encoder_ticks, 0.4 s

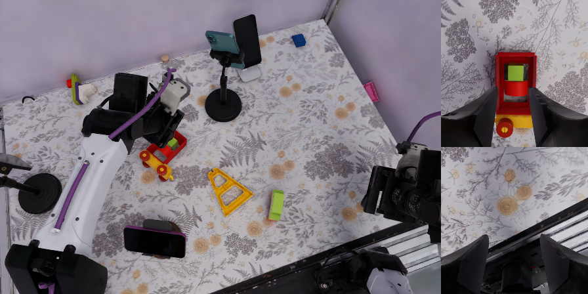R joints -28 49 45 -64 1 2, 137 -380 129, 33 -20 -92, -51 -86 0, 61. L joints -26 131 119 -47 15 26, 475 42 110, 33 -45 -83, -83 -55 -3, 35. Camera 149 -6 782, 33 -10 -94, -30 -95 0
1727,2604,2556,1325,2061,2074,61,1747,3540,3401,1512,2222,2349,35

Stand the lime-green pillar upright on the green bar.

1727,2604,2556,1325,2061,2074,61,1750,3561,3386,1537,2245,2353,35
